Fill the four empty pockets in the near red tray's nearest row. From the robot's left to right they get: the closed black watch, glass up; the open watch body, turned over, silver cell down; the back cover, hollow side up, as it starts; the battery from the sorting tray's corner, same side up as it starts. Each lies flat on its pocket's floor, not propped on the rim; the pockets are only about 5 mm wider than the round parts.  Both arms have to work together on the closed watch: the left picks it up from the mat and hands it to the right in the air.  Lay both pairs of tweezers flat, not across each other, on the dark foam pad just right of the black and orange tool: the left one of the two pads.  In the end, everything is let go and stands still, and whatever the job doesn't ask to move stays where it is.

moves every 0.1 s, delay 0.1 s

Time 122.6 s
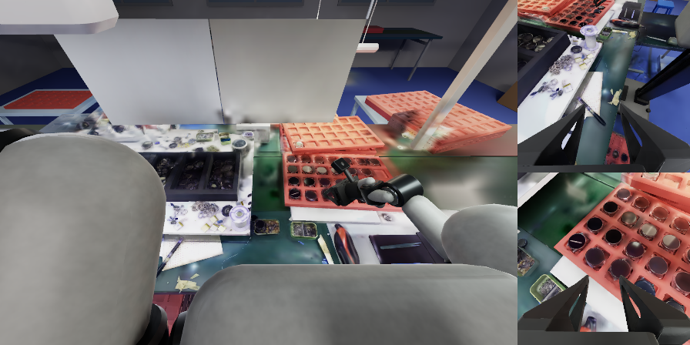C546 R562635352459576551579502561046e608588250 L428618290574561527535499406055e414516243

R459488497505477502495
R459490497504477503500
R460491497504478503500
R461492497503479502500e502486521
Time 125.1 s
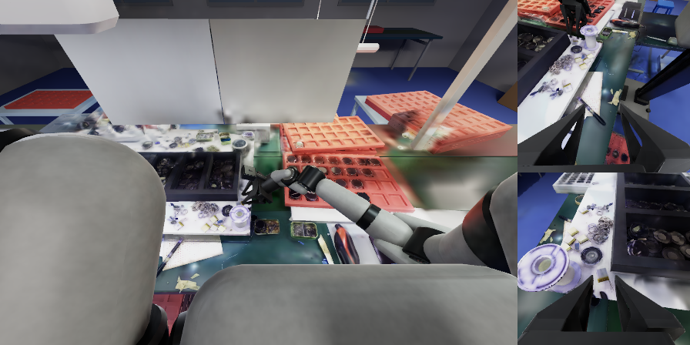C546 R487633343422562492489500599034e584588281 L428618290574561527535499406055e414516243

R496510499
R494510498
R494508499501498501500
R495507498
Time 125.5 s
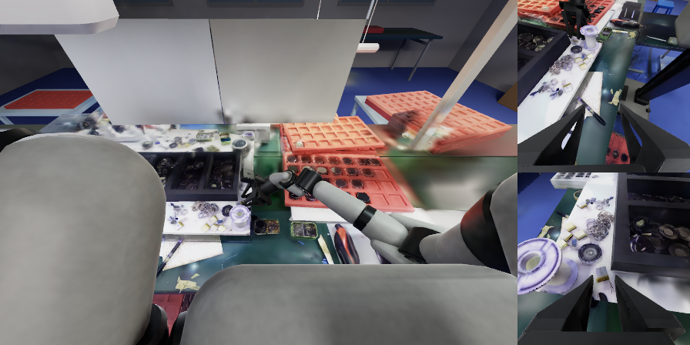C546 R486637344422562491488500599034e583589281 L428618290574561527535499406055e414516243

R496505498
R497503498
R497503498
R498503498
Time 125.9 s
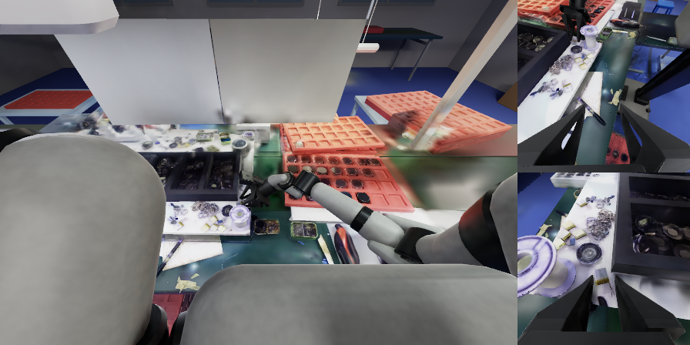C546 R485638344422562491487499599034e582590281 L428618290574561527535499406055e414516243

R499503498
R499503498
R500503498
R500503498
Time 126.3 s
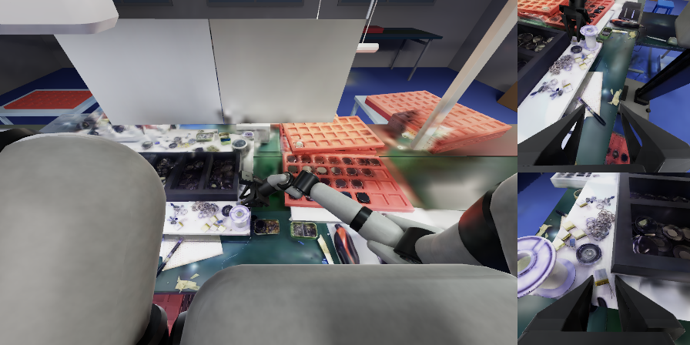C546 R485638344422562491487499599034e581590281 L428618290574561527535499406055e414516243

R500503498
R500503498
R500503498
R500503498
R500503498
R500503498
R500503498
R500503498
R500503498
R500503498
R500503498
R500502498
R500502498
R500501498
R500500498
R500500498
R499500498499500500478
R499499498499500500478
R500500499500501500489
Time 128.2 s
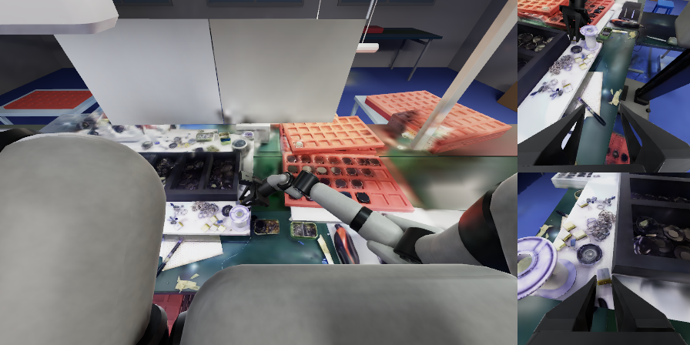C546 R484638343422561490487499599022e581590281 L428618290574561527535499406055e414516243

R500499500500501500491
R500500500500501499491
R501500500499500499491
hold
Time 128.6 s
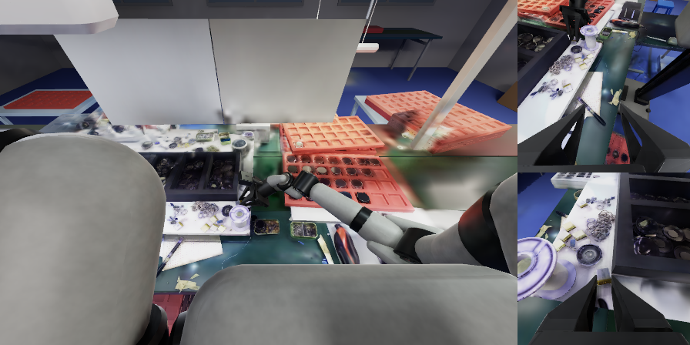C546 R484638343422562491488499599022e581590281 L428618290574561527535499406055e414516243

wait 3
R501498500
R501497500
R504493500
R507489500
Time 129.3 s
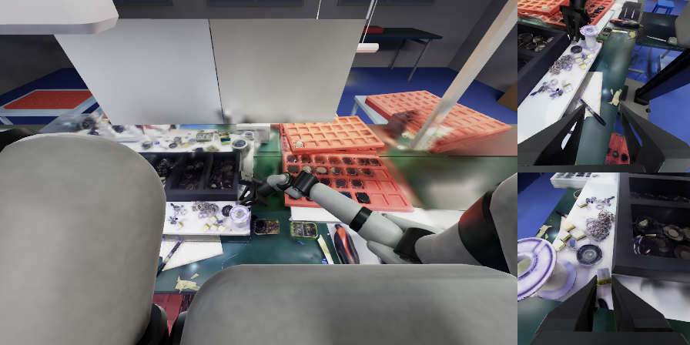C546 R485638343422562490488500599022e582589281 L428618290574561527535499406055e414516243

R514484501
R520479504
R534480505
R545483506501502500490
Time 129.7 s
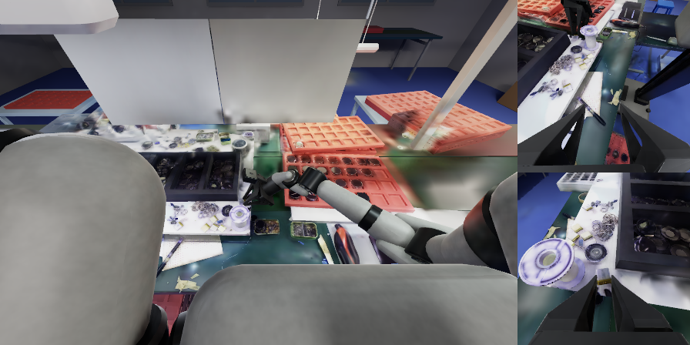C546 R491632342422562489487501599022e589587279 L428618290574561527535499406055e414516243

R552489505501507499490
R554493504501510500490
R555500503501515500490
R557504505500518499490
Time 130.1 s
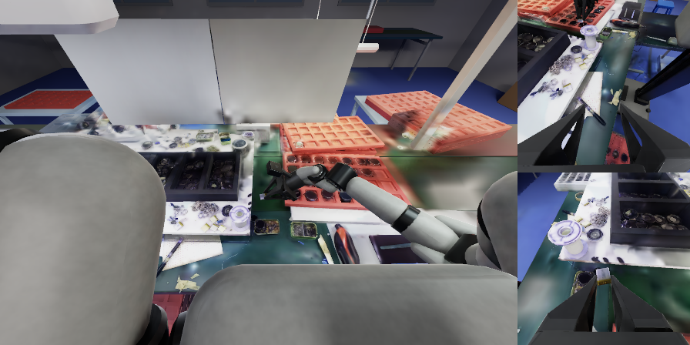C546 R512629345421562500500500600021e601582271 L428618290574561527535499406055e414516243

R555505504500519499490
R555504505500519499490
R555505504499519498490
R555504504499519498490
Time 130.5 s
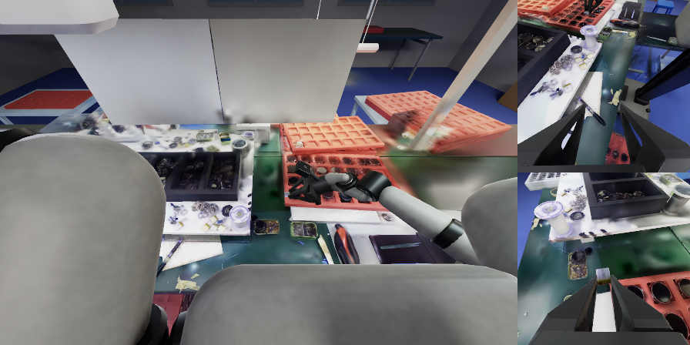C546 R533630347425563520526501596021e611578261 L428618290574561527535499406055e414516243

R555504504500519499490
R555504504500519499490
R553504503500519499490
R551501504501518500490
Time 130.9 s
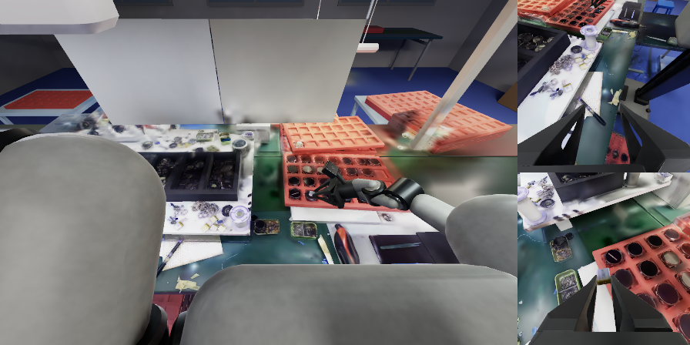C546 R559632349436565541555502584021e619571252 L428618290574561527535499406055e414516243

R552500505501518500490
R553502505500518500490
R553502505501518499490
R555503505501519499490
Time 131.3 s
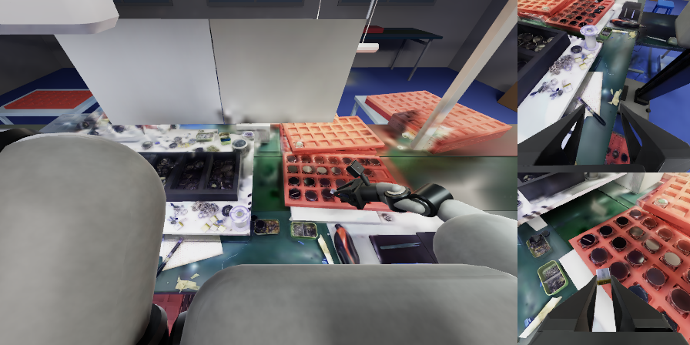C546 R576632351446565554572502569021e622565247 L428618290574561527535499406055e414516243

R554503504500519499490e506485494
R553504504500519500490e503492493
R554502505500519499490
R554501506501519500490
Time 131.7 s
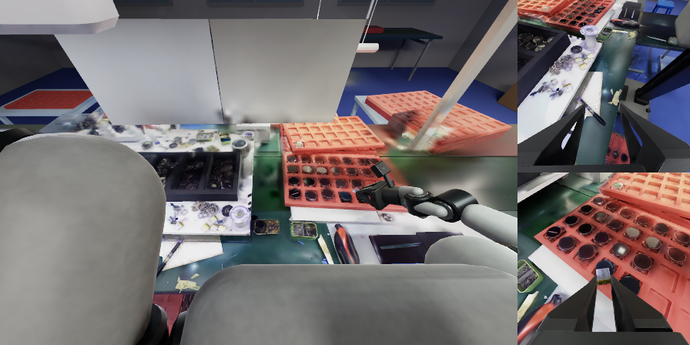C546 R600633354465566567589502546021e623563244 L428618290574561527535499406055e414516243

R555502505500519500490
R557502505500520500490
R557499507501517500490e496511498
R556497509501514500490e496508503
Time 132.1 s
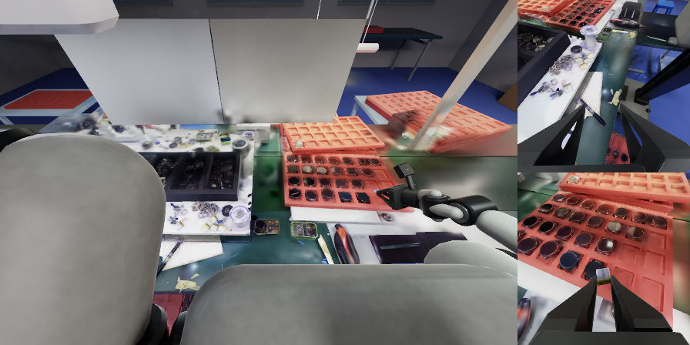C546 R620636354480567572597502525021e623565242 L428618290574561527535499406055e414516243

R550497509502508500490
R544499508502503500490
R532503508
R521505509503500499490
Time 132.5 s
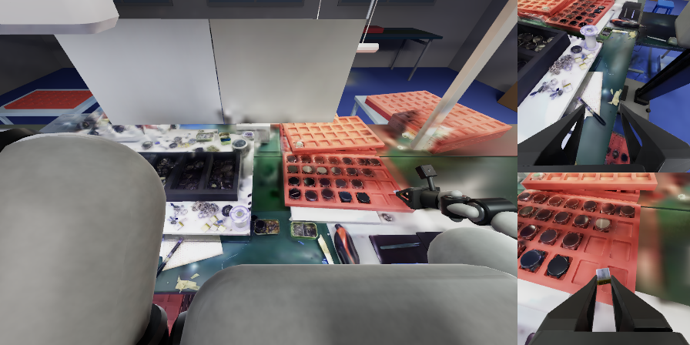C546 R638640355486569571599503517021e622567245 L428618290574561527535499406055e414516243

R508503509504499499490
R503501508504500500490
R500496507504500500490
R500494506
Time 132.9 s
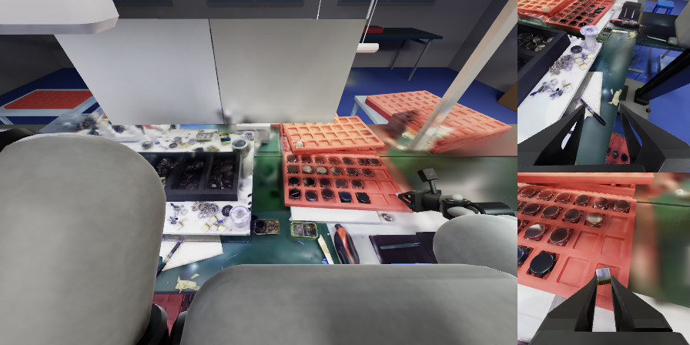C546 R639644356486568572599503517021e621569247 L428618290574561527535499406055e414516243

R501493505
R501493505
R501493505
R501493505
R501495503
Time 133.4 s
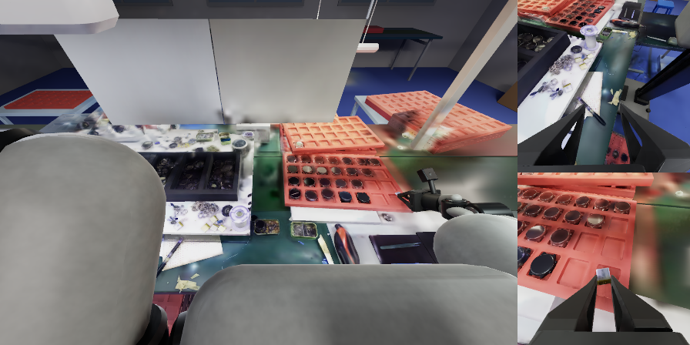C546 R639643356486567573598502517021e621569247 L428618290574561527535499406055e414516243

R501497502
R501498501
R501498501
hold
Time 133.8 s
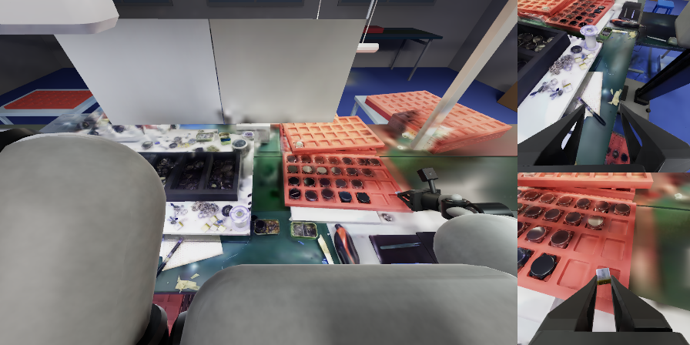C546 R639642357486566574598502517021e620569247 L428618290574561527535499406055e414516243

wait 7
R500501500500502500490
R500504501500504500490
R500509501500507499490
R500513500499509499490
R498518497498507500490
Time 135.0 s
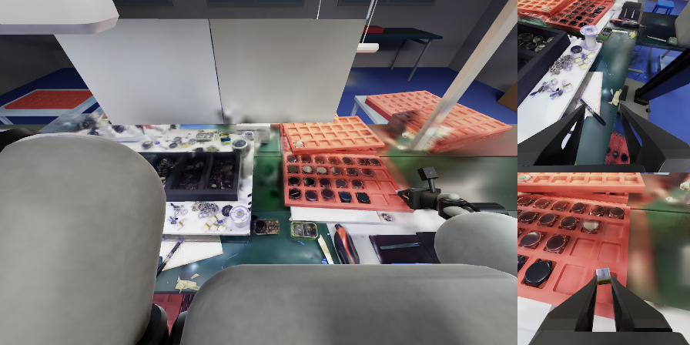C546 R640644358493564576600500509021e619572248 L428618290574561527535499406055e414516243

R498519495498504500490
R500515496498502500490
R500511497
R499507499
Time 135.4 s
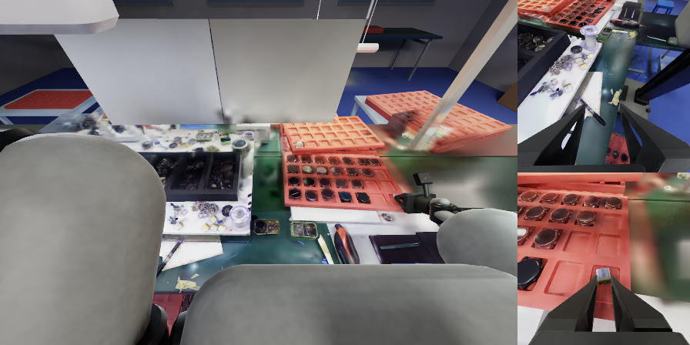C546 R640649357496566575600500506021e618575248 L428618290574561527535499406055e414516243

R499504499
R498503499499500500514
R498503499499500500510
R498503498499500500507
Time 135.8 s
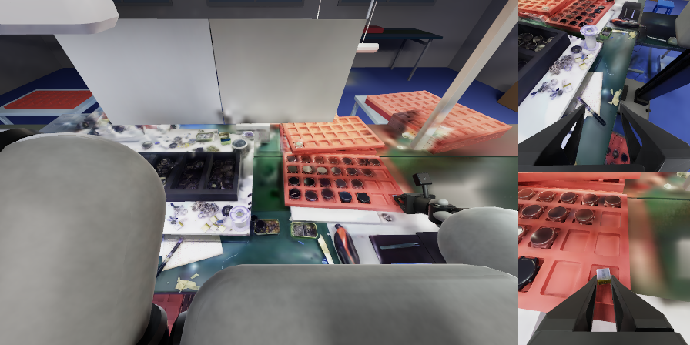C546 R640649358496565575600500506031e617575249 L428618290574561527535499406055e414516243

R498503498
R498503498
R498503498
R499501498
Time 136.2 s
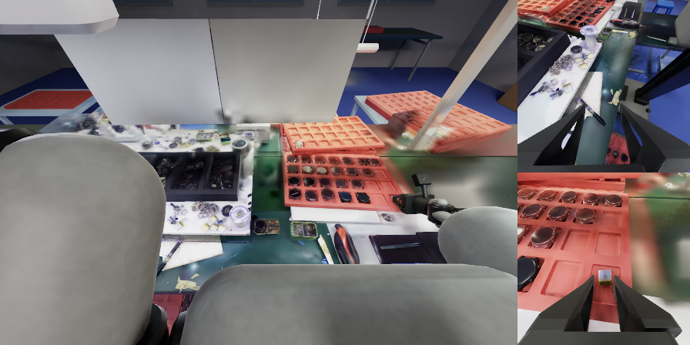C546 R640650357495566575600500506031e617575249 L428618290574561527535499406055e414516243

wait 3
R500496500
R500492500
R497484500498498500500
R496477501497495500500
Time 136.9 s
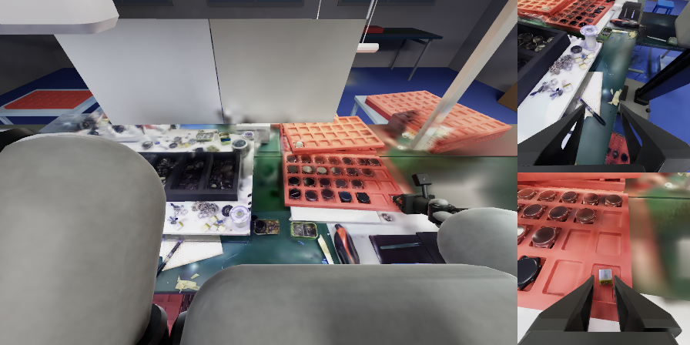C546 R639648357495566575600501506031e619573248 L428618290574561527535499406055e414516243

R490474501493489498500
R484476499490484498500
R476482497488482498500
R475484496488481496500
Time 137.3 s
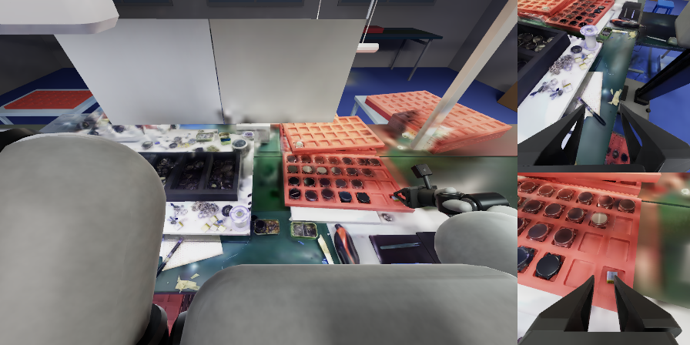C546 R633639356483576563596500527031e622562251 L428618290574561527535499406055e414516243

R470485496488479495504
R470489492487480495500
R470490492488480494500
R470488494489480494500
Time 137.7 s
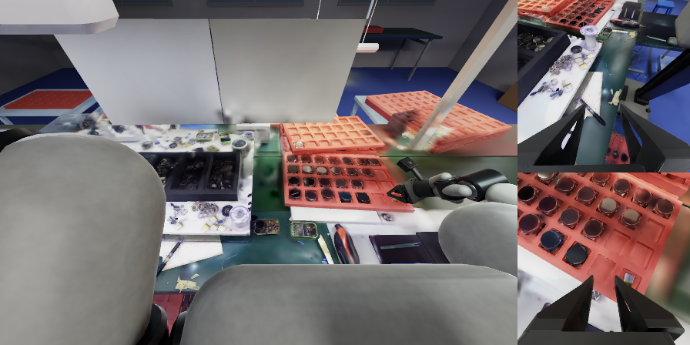C546 R621636353475587542585499553034e624555255 L428618290574561527535499406055e414516243

R470488494490481493500
R470487495491481492500
R468489494491480492500
R469489494491481492500
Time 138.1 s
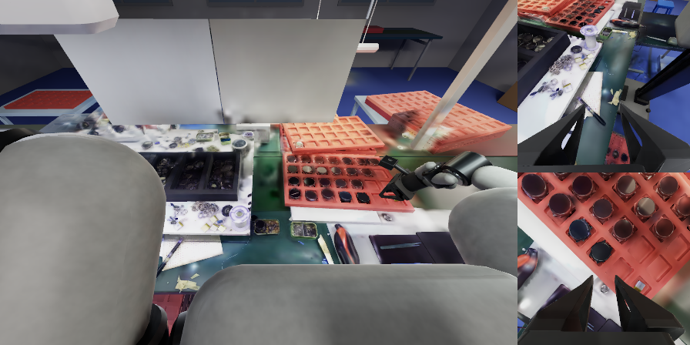C546 R612633350477594525570498572034e623552258 L428618290574561527535499406055e414516243

R469488495492481491506
R469487496493481491505
R468487496494481491504
R469487496495481490500
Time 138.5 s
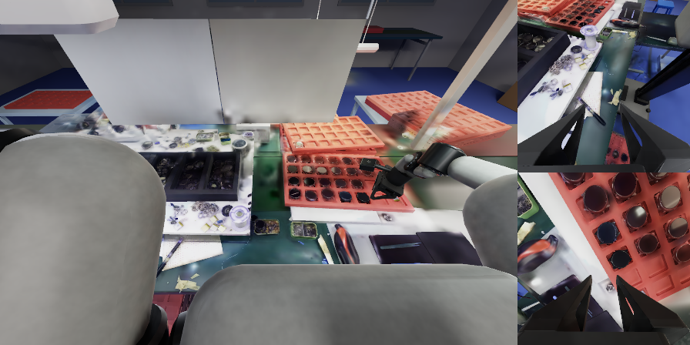C546 R599630347487599508545499590039e622551262 L428618290574561527535499406055e414516243

R466489495496480492500
R465489495497479494500
R462490496499478495500
R459491496500476497500
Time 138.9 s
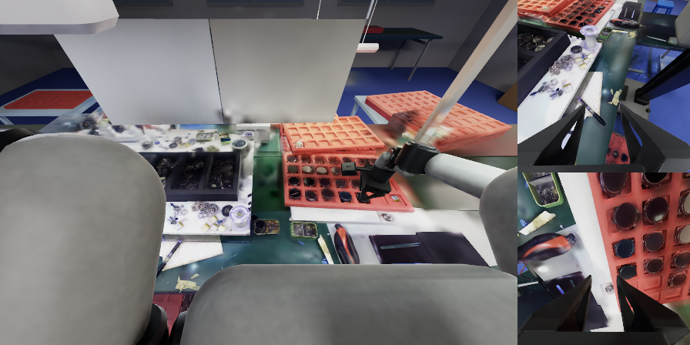C546 R588628344495600502521499598039e620551265 L428618290574561527535499406055e414516243

R457492496500476498505
R460493495499476498505
R459493495499476498500
R459492495500476498500
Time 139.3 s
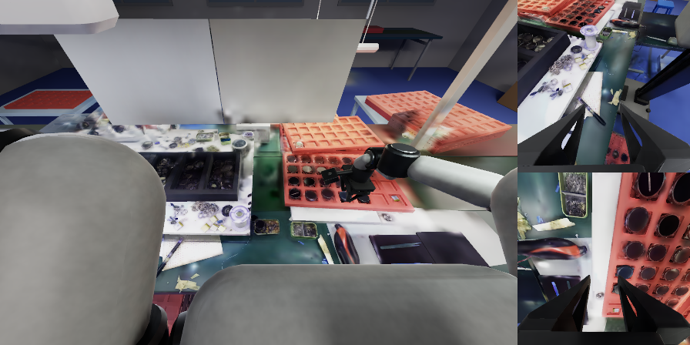C546 R572627342499600500489500599043e618552269 L428618290574561527535499406055e414516243

R458492495500476498500e491496514
R458492494501476497500e490494516
R460490497502476497500
R463491498502477497500
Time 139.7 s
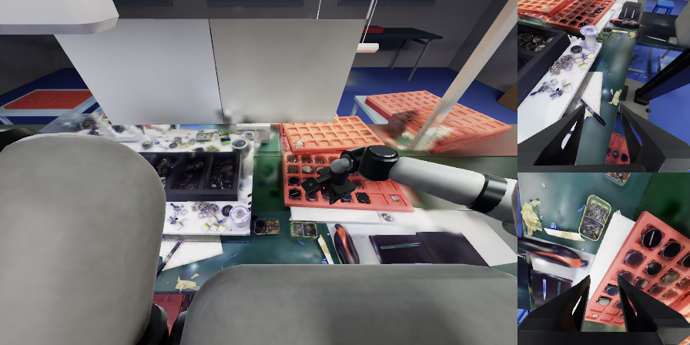C546 R556624340502600501457500590043e614552274 L428618290574561527535499406055e414516243

R461493496501476497505
R461496493500476497505e485495520
R462494495501476497500e484491521
R462491499503476498500
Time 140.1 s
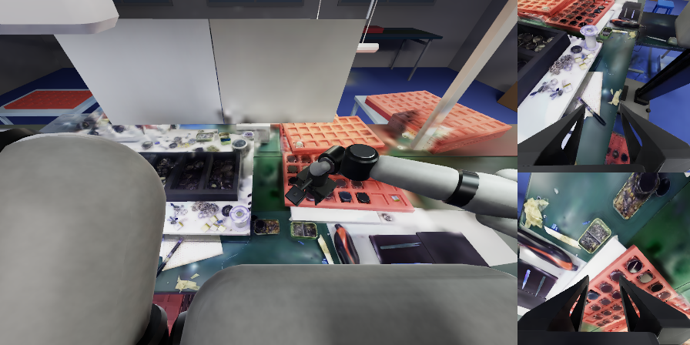C546 R539623336505600503427501568047e608553281 L428618290574561527535499406055e414516243

R461490500504477498500
R461494495503477498500
R461496493502476498500e479491521
R462494495502476497500e477486523
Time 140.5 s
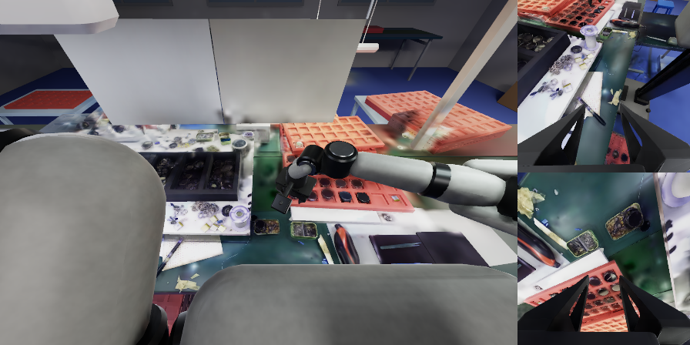C546 R525622334505600508411501546047e602553287 L428618290574561527535499406055e414516243

R461490498504476498505
R459490498504476499505
R461495497503476499505
R461498497502476498500e470490520
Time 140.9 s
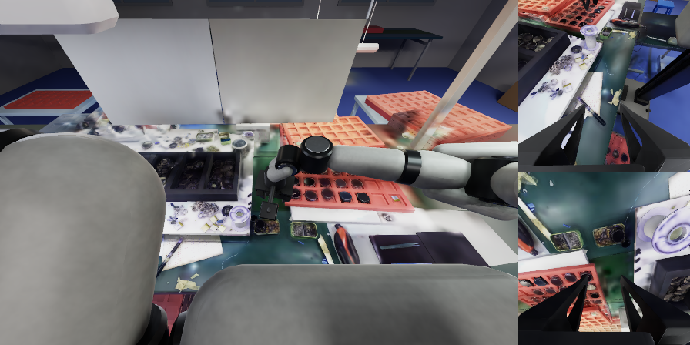C546 R508620333503599514401502511053e591550296 L428618290574561527535499406055e414516243

R461498502503477499500e467487520
R459496505504476500500
R459498507504476501500
R459500506503476500500
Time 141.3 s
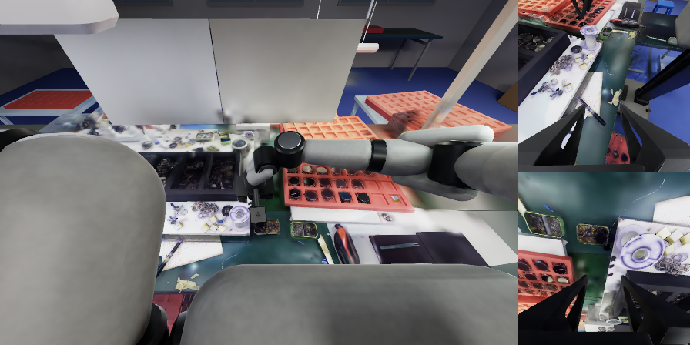C546 R495621334500598518402503482053e579549302 L428618290574561527535499406055e414516243

R455499508503480501500
R451498509503483501500
R457505506502489501500
R464512503500495501500
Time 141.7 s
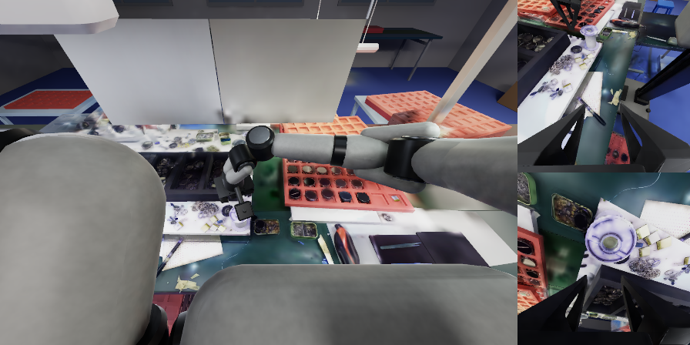C546 R479622338495598521408504461053e565552306 L428618290574561527535499406055e414516243

R479521499
R491525498
R498521498
R501516497
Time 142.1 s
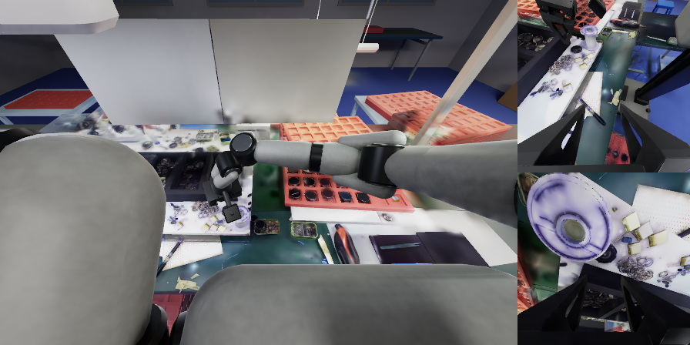C546 R474631339494598521408503460053e557556306 L428618290574561527535499406055e414516243

R500507498
R499503497
R500501498
R501501498
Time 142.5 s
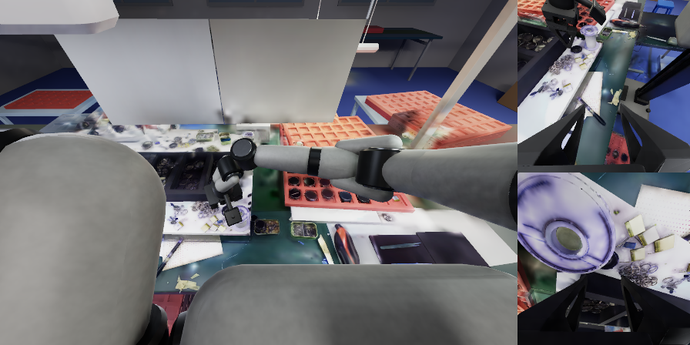C546 R474632339494598520408503460053e557557306 L428618290574561527535499406055e414516243

R501501499
R501501499
R501501499
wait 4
R500501499499499499500
R500503498498499498500
R500506497494499497500
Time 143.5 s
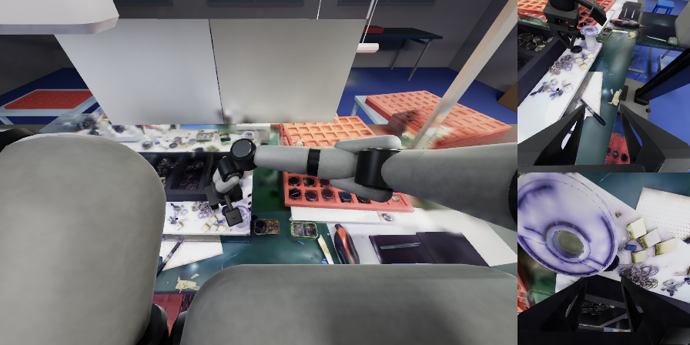C546 R474633338495598519409504459053e555557306 L428618290574561527535499406055e414516243

R500508496492498497500
R499509497492498497500
R497508497492499497500
R496506496494499499500
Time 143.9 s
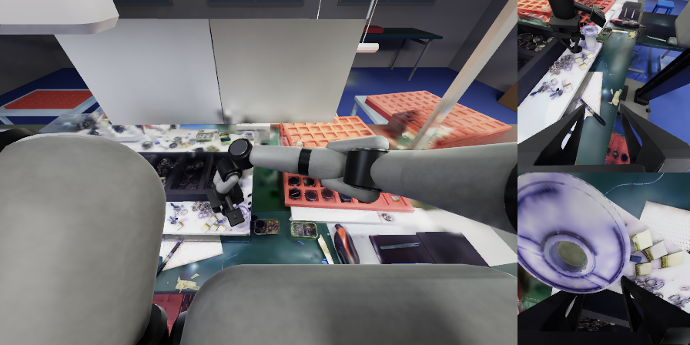C546 R475638337501600508411505455053e550557305 L428618290574561527535499406055e414516243

R497505497496500500500
R499505497
R500503501
R500503500
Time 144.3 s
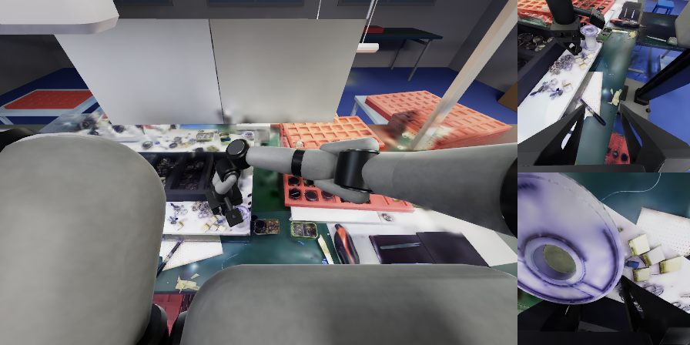C546 R474639336501600505411504454053e547558305 L428618290574561527535499406055e414516243

R500504500
R500503501
R500503501
R501503501
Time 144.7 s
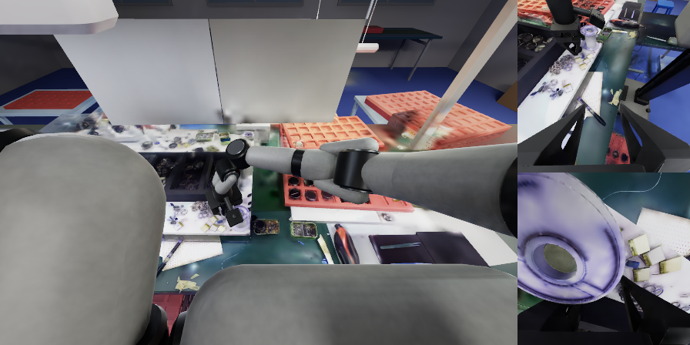C546 R474639336501600505411503454053e547558305 L428618290574561527535499406055e414516243

R501503501
R501503501
R500503500
R500503500
R500503500
R500503500
R499503500
R499503500
R500503500
R501503501
R500503501
R500503500
R501503501
R500502501
hold
R500502501499501501496
hold
R501502501499502501486
R501501501500502501489
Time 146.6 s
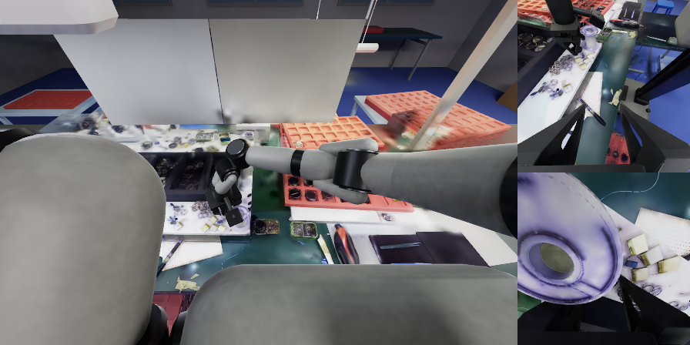C546 R473640335500600504411502454045e547558305 L428618290574561527535499406055e414516243

R501501502500501501493
R502501502500501500494
R501500502500501500494
R501500501500501500504
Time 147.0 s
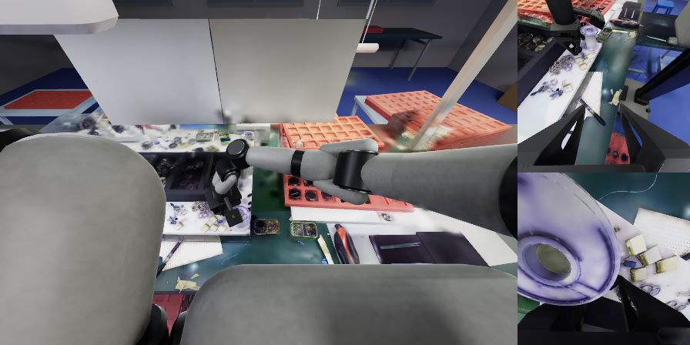C546 R473640335499600504411501454045e548558305 L428618290574561527535499406055e414516243

hold
hold
hold
R501500502
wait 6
R502501501
hold
R501499501
R501498502
R500493503502501501500
R499488504504501501500
R499479507508501503500
R497472508512500505500
R502464507510502505500
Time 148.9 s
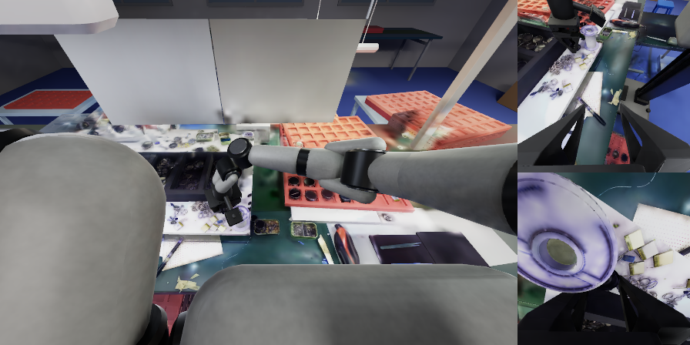C546 R472634336494599512411500454045e553557306 L428618290574561527535499406055e414516243

R510462507508505503500
R525467504504512500500
R536474500501517499500
R549486499499522498500
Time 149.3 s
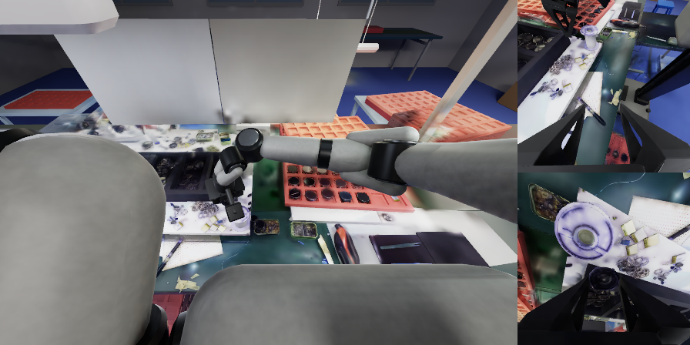C546 R479622336493598518406500467045e566552305 L428618290574561527535499406055e414516243

R555492498498524497500
R557497496498524497500
R555497498498524498500e541480485
R555500499497524499500e538479483
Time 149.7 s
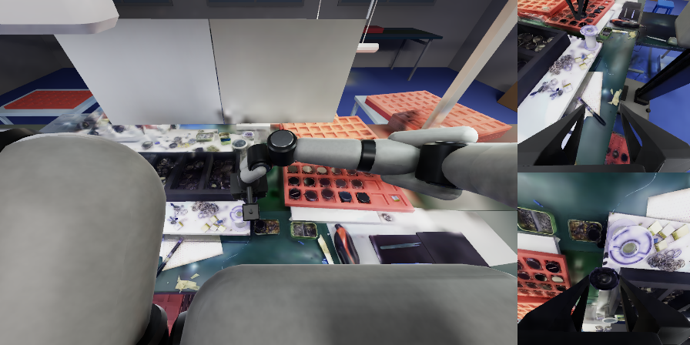C546 R500621335502599515400502499045e583549300 L428618290574561527535499406055e414516243

R554499503498524499500
R553500504498524500500
R552500503498523500500
R552501502498524501500
